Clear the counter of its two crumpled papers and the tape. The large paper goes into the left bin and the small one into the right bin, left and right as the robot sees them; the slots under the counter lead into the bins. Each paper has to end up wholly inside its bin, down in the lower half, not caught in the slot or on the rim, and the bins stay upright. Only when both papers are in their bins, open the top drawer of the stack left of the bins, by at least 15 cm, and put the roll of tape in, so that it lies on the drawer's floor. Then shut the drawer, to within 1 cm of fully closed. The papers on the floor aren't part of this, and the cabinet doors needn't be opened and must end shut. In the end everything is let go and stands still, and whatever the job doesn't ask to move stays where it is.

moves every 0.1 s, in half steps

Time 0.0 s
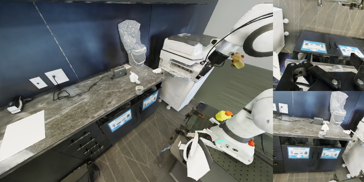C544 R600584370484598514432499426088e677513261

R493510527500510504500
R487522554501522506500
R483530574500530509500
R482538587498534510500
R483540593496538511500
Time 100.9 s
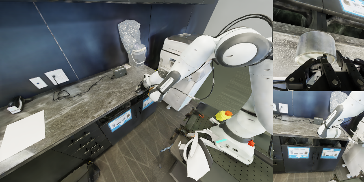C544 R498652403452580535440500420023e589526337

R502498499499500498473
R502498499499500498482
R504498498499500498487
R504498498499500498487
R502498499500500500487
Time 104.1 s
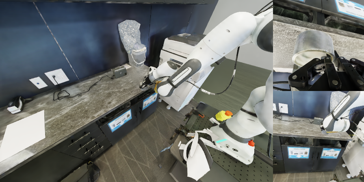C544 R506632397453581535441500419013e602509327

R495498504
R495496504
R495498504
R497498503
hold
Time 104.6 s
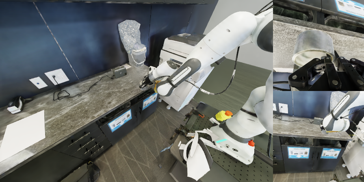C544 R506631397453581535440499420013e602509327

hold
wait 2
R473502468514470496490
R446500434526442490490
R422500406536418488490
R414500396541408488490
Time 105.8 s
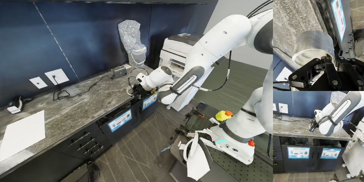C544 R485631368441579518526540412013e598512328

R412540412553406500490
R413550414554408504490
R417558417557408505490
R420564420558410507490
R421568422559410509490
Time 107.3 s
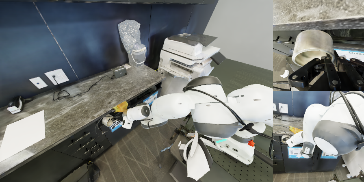C544 R444673339426564521552535578013e562567295

R424590501580496488490
R439556515571530481490
R458530504546528486490
R473516493526514495490
R491524504509502500490
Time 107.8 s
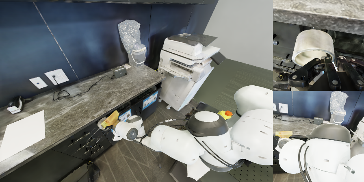C544 R434679338436558551562500579013e565589276

R503530527
R509530531
R507528521
R503524507
R501516497
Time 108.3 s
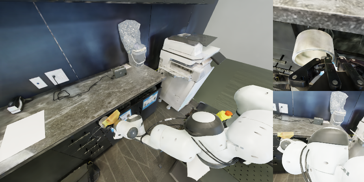C544 R435682343436557552563499578013e565592277

R499506494
R498500495
R498496496
R500496500
hold
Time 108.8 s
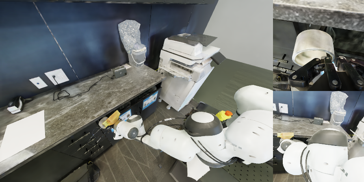C544 R434683342435557551562501578013e565594278

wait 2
R485500516503500503490
R468500532505500506490
R455504540509500509490
R451512542509502509490
R454516525507500506490
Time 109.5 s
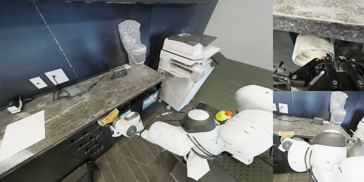C544 R430682348433552553562501578013e565597284

R461514511
R467508495
R472508482
R477508473
R481510471
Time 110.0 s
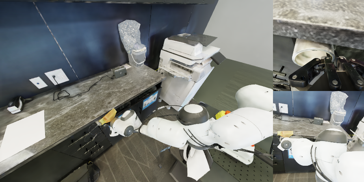C544 R425682348432551553562501579013e564599292

R484510470
R484508459
R480506452
R480506445
R477504440
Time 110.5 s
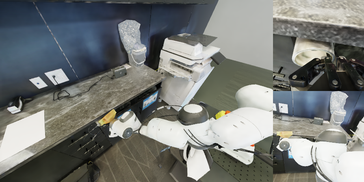C544 R425683348434551555564500577013e564599292

R477504434e499496507
R475502430498494501490e497494508
R473498425496492502490
R469494426496492502490
R469492426496490502490
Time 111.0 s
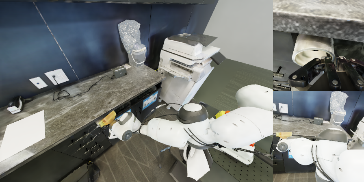C544 R425684347436550558566498575013e564599293

R469492426495490502490
R469492426495488502490
R469492426495488502490
R469492426495488502490
R469492426495488502490
R469492426496488502490
R469492426496488502490
R469492417496488502490
R470492408494488501490
R470492399494488501490
R470492390496486502490
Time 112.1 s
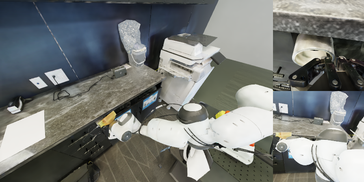C544 R425684347436550559567498574013e564598293

R470490384496486502490
R470490375496484502490e499486474
R471492368495484502490e498482472
R471490362494482501490
R474490358491480500490
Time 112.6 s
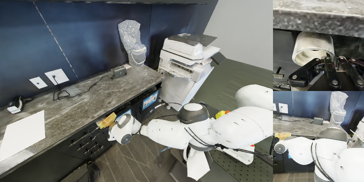C544 R426684345438549561569498572013e564597291

R476490355493478499490
R475490358494478501490
R480490353494478501490
R475490358494476501490
R479490356494476501490e503472453
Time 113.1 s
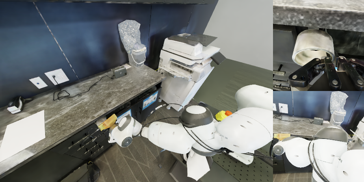C544 R429684342439549562570498571013e564595287

R474490360493474499490e501474464
R477490357491476500490
R474490360491476500490
R478490354491476500490
R476490359491476500490
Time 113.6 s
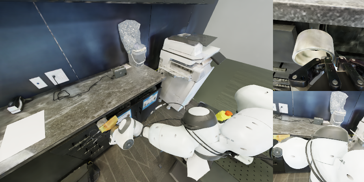C544 R431684339439548563571497571013e564592283

R479490356491474500490
R482490352491474500490e505470454
R477488357491474500490e505472463
R480488353490474498490
R474488360490476498490
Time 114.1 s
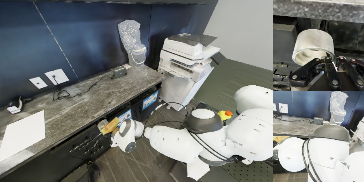C544 R433684336438548563570497571013e565590279

R479488356490476498490
R474490360488476499490
R475490358489476500490
R477490357491476500490
R477488357491476500490e507474466
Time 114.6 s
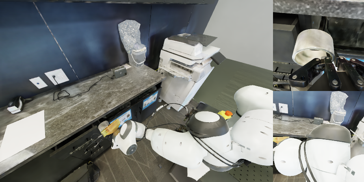C544 R436684333439548563571498571013e565588275

R473488363491474500490e506474473
R473488363490474498490
R472488364490476498490
R473488361490478498490
R474488360491478500490
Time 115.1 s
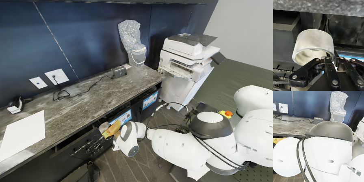C544 R438684331438548562570498572013e566586273

R472488364491478500490
R469488367493476499490
R465488373493476499490
R464488376493476499490
R462488377493476499490
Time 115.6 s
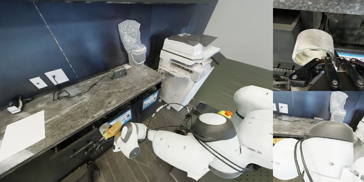C544 R439684329438548562570498571013e566586272

R462488377493476499490
R460488378493476499490
R460488378493476499490
R464488406493468499490
R467488436493460499490
R471488465493452499490
R472490462496460500490
R477492484499464503490
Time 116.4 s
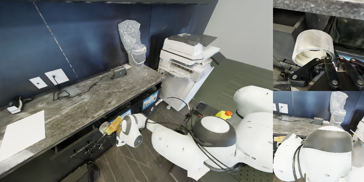C544 R438683331430552549557500582013e566590273

R481500506505476498490
R482502504505478502490
R489504500501480506490e477474561
R495506522499474507490e465432579
R491498519498476510490e467426574
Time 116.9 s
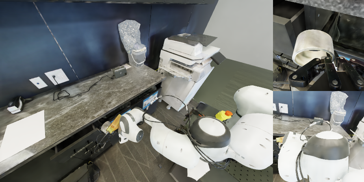C544 R441687335431555546552494585013e566594277

R457478535496466515490e461414612
R420454542491454519490e457412653
R381434534488444523490e463432686
R369418515486444526490e471438673
R361406499485450529490e478444655
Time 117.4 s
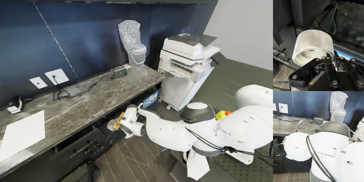C544 R446696344430558542545490589013e563590289

R364398491485458529490e484452630
R382400485486468528490e491458603
R394418497490472522490e503492628
R420452488493482514490
R435482477498486510490
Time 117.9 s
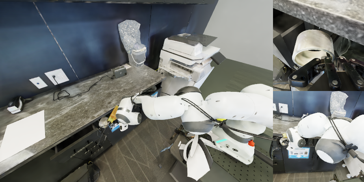C544 R429682346419553526530500595013e562586308

R453500464501488506490
R467512440500484504490
R481518428500476504490
R490514430500470504490
R504506435500462504490
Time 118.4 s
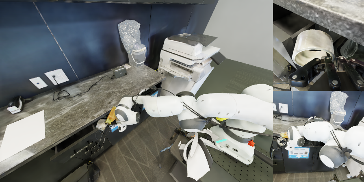C544 R426683340417553518521500598013e566600315

R513500431499456503490e529560531
R520496412496450495490
R516494418497456497490e511522510
R508488424497464499490e505512502
R501490434498474501490
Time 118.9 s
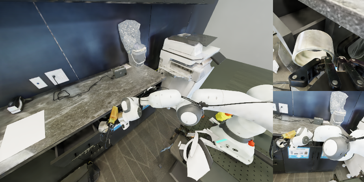C544 R429683336417556502503500600013e569607320

R497496440498484501490e498504486
R496500443498490501490e495502480
R496502443496492500490e495500478
R496502443496492500490
R497504444495494498490
